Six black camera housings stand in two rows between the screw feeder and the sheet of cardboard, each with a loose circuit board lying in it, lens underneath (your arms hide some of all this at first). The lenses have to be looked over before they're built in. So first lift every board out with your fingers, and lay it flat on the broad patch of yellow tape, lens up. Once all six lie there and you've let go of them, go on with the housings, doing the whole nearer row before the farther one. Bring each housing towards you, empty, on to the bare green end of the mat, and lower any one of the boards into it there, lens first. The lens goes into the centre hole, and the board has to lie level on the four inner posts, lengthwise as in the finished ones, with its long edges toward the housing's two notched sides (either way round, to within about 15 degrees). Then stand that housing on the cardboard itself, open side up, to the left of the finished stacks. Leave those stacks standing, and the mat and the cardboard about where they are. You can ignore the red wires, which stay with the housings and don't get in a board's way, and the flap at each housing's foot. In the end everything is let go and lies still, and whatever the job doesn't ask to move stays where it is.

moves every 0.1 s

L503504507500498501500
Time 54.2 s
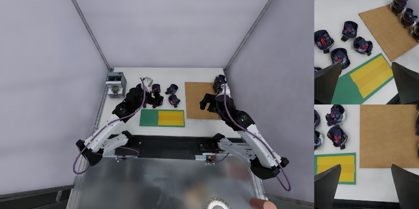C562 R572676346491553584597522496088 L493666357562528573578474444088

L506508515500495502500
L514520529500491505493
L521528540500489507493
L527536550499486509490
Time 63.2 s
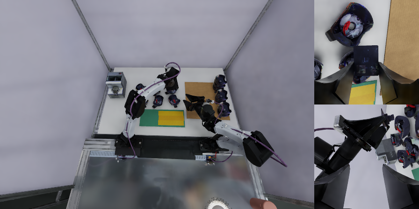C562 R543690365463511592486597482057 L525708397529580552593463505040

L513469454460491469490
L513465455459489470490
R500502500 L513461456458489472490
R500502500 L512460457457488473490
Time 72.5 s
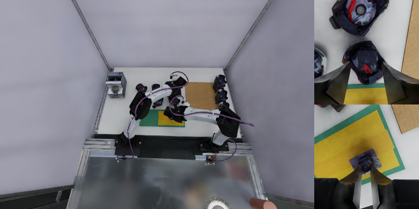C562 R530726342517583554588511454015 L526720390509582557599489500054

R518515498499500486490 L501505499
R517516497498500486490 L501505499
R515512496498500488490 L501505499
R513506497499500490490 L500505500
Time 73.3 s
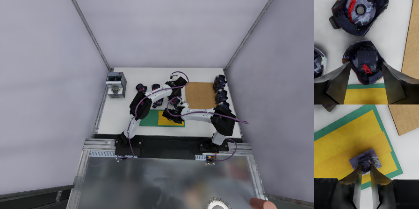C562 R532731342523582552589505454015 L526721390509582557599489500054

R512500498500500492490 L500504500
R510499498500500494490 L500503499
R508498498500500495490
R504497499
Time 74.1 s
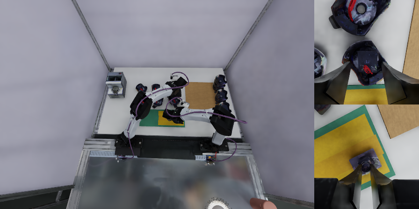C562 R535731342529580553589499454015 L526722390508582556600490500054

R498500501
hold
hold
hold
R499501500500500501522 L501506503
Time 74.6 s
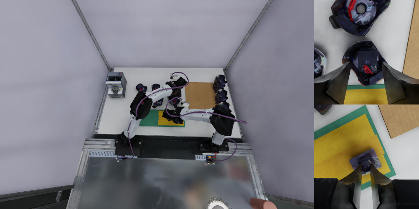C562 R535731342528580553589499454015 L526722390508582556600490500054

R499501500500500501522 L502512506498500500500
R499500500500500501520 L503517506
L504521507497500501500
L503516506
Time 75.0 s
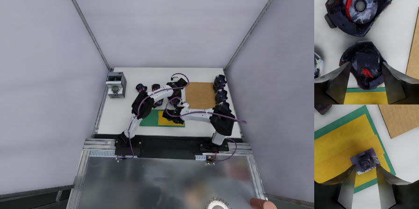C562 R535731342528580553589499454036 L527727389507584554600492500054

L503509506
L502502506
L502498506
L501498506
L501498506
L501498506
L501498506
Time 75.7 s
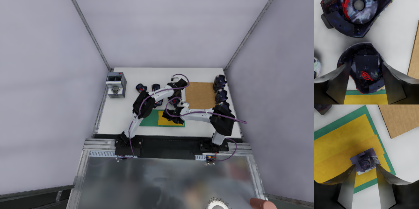C562 R535731342528580553589499454036 L527728390507585553600492500054

L502502506501499500500
L502507506500499501500
L502509504
L500510502
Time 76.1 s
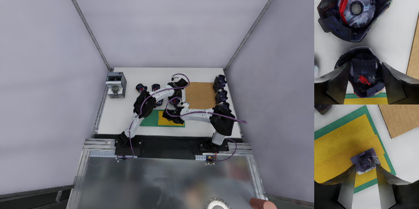C562 R535731342528580553589499454036 L528730391507585553600492500054

L498507501
L499503501
hold
hold
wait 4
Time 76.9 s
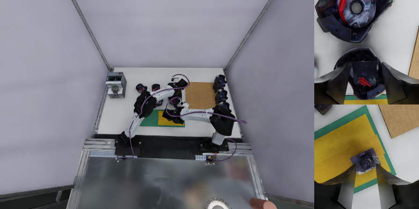C562 R535731342528580553589499454036 L528731391506585553600493500054

hold
hold
hold
hold
R502492499501500503500 L499499501500500500475
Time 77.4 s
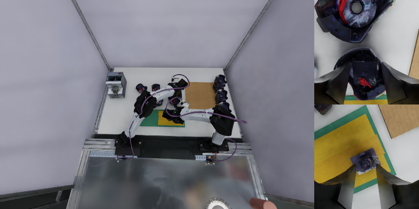C562 R535731342528580553589499454036 L528731391506585552600493500051

R502482499503500506500 L499499501500500500475
R500467499504500509500 L499499501500500500481
R497454500505500512500 L499499501500500500490
R497453506505498518500 L499497500500500500490
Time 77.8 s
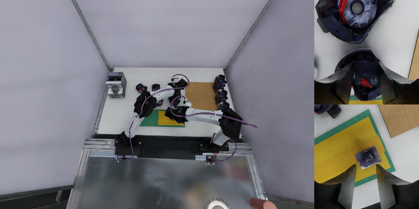C562 R534722341520580556588510454036 L528731391506585553600493501040

R498454512505496523500 L500495500501500500490
R502459521506493531505 L500495500
R507465527507491537505 L500494499
R507471529508489540507 L500494499
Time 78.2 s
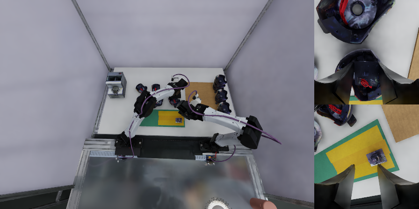C562 R540711346496580560581538455040 L528731392506585553600492501040

R502469530510487543500 L500495499
R496466531512485542505 L499495499
R493465530513484541500 L499495498
R492461528515483540505 L499496498
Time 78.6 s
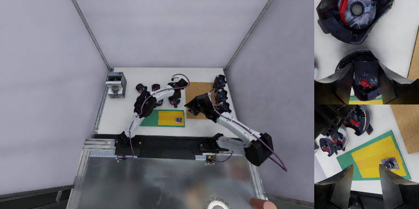C562 R547706355467569564561568459046 L528731392506585553600492501040

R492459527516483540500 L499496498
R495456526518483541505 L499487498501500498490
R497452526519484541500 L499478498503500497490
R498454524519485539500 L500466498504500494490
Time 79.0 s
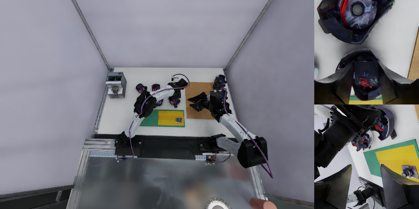C562 R551700363444547568534588467051 L528730392506584553600492501040

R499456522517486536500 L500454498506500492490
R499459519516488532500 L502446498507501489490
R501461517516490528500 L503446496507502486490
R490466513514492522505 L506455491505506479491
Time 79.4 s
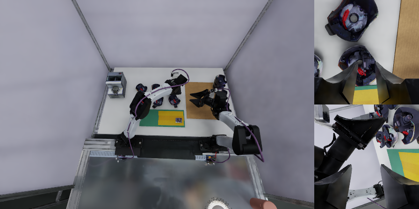C562 R553696370431525568507596473052 L529714392514578560598482499030

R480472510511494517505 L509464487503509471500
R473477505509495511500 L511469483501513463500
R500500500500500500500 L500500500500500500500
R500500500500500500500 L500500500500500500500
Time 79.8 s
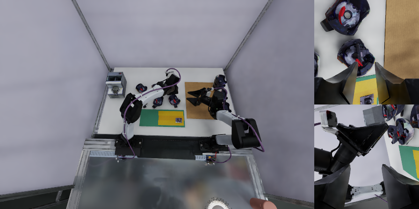C562 R549693371427517566499597475055 L527707391529573561594466496030

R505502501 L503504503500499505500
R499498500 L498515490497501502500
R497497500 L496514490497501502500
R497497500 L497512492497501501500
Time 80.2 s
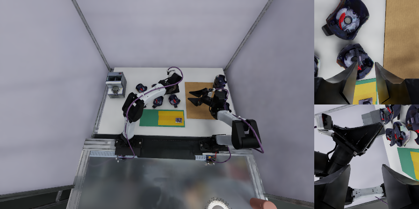C562 R551694372428518567499596474055 L527708392527574562595468497030

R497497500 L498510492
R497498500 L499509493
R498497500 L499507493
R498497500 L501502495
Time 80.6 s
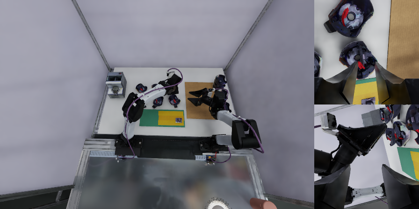C562 R550694372428518567499596474055 L526711390525576560596470498030

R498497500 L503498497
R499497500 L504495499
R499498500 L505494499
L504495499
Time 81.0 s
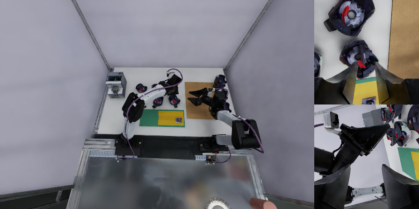C562 R550693372428517567499597475055 L526711390525576560595470497030

L504495500
L502495501
L501497501
hold
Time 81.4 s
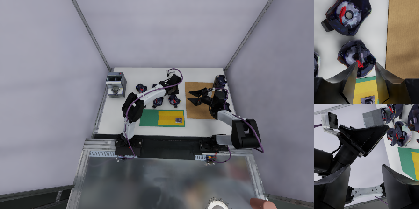C562 R550693372428516567499597476055 L527710389527575560595469496030

hold
hold
L499507497497499503500
L498514493493499506500
L499522490489498509494
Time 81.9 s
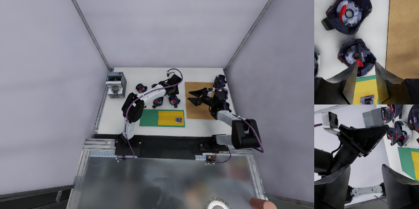C562 R550693371427516567500597476055 L527710389526577559595469498029

L500529488486498512494
L502538489484497513493
L499546486482497515500
L497544487484498514500
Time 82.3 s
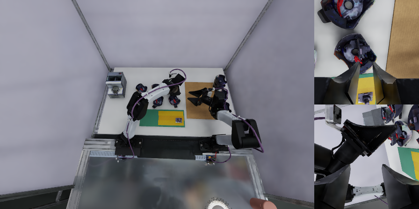C562 R550693371427516567500597476055 L529715387520584551597476502022

L497537490487498512500
L497528492491499509500
L497523495494499507500
L497519496495500506500
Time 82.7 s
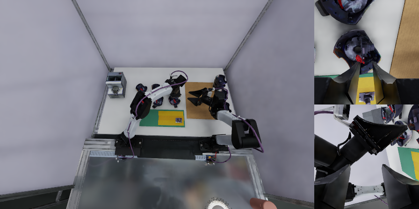C562 R550693371427516567500597476055 L529719386515587546598481504022

L497518497496500505500
L497517497496500505500
L497517497496500505500
L497517497496500505500
L497517498496500505500
L497520498496500505500
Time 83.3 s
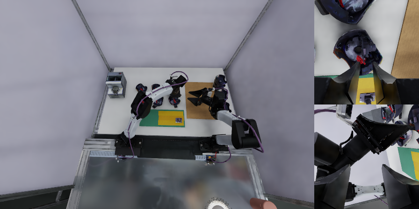C562 R550693371427516567500597476055 L529722385513589544598483505022

L498519498496500505500
L499514498497500503500
L500509500
L501505500499500501500
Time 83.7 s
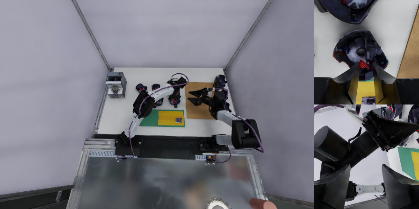C562 R550693371427516567500597476056 L529727385510591541599487505022

L501504500
L501503500
L501502500
hold
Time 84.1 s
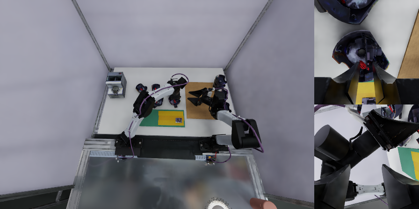C562 R550693371427516567500597476056 L529728385510591541599487505022

hold
R499499499504499498500 L502502500500500500492
R498498497509497495500 L502504499500500500492
R495497494518495490500 L502504499500500500494
R493495490526492486500 L501503499
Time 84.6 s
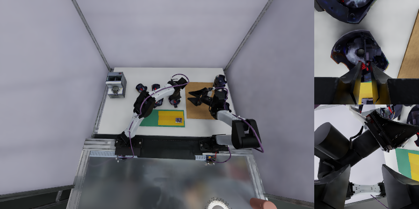C562 R550693371427515566505598482056 L529728385510591541599487505014

R490494486533490482500 L501502500
R487493483538488480500
R486491481541487479500 L500502501500500500486
R487489481543486478500 L500502501500500500486
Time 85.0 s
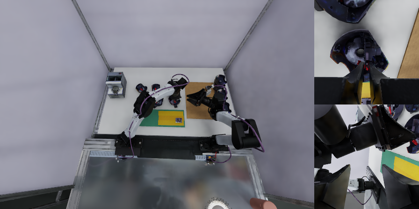C562 R547694367422510562522597512056 L529728384510591541599487505005

R487487481544486478500 L500501501500500500492
R488487481545486478500
R487489480545486478500 L500492501502500499500
R488491480544487477500 L500484501503500497500
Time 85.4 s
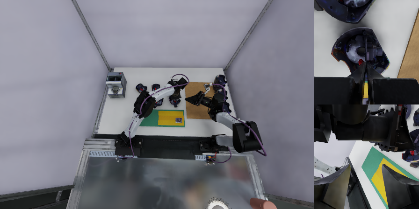C562 R543692363416505553536579549056 L529729384510591541599487505002

R488492480543487477496 L500471501505500496499
R489493481542487477500 L499459500506500494499
R489497481540487477500 L499448498507501492499
R490500483539487477500 L498437497508502490499
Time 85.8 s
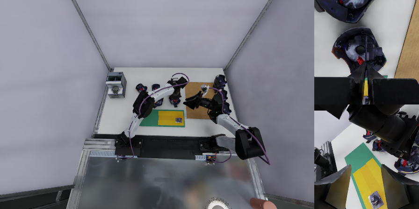C562 R540690357410503544540545580053 L530724385512589543599484505002

R490497485539488478500 L489438485503507490499
R490493487539489479500 L479446472497512491499
R482494495532492484500 L462456454488520494499
R473495502526494488500 L449461442482526495499
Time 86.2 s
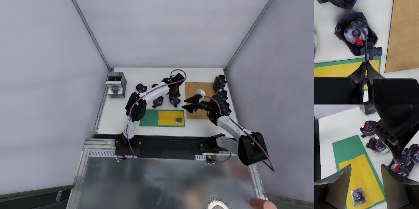C562 R536691353406507533534509594053 L526709378525589539597475496002

R472498508516498493500 L440463439480528496499
R477501512509501496500 L438463437479529496499
R486495514507503499500 L461466444484525497499
R490489513507503501500 L484471450487520498499
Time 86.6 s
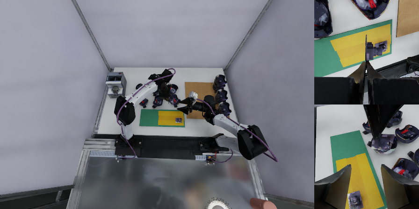C562 R529696352405512530531503595053 L512699365534592519594470482002

R494484511507503502500 L502480462492514499499
R495482509506502503500 L512481473496510498499
R496482508506502503500 L513483484499507497499
R497483508505502503500 L509488490499504498499
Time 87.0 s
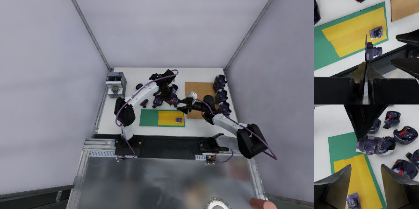C562 R529696353406511531531501595053 L515695358536592512591468475002

R497484507505502502500 L504494494
R497485507504502502500 L501497495
R497486505504501502500 L500497495
R498490503503501502500 L500496495
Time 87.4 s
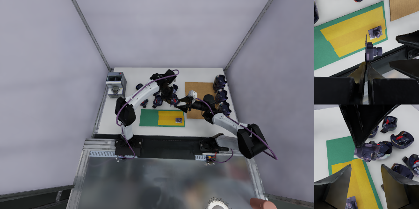C562 R528693355406509532532498595053 L515695358536593512591468474002

R499496501 L500495495
L500496496
L500496497
L500497498
